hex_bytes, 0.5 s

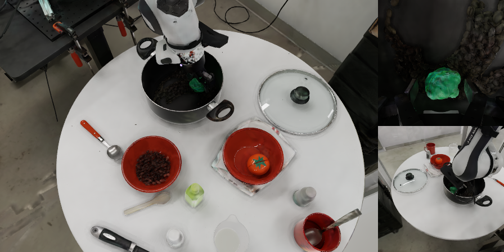R 28 744 537, 20 98 6, -73 11 67, 75. Camera 774, -1 89 46, 100 1 0

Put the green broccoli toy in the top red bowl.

8078058058008037F69A1
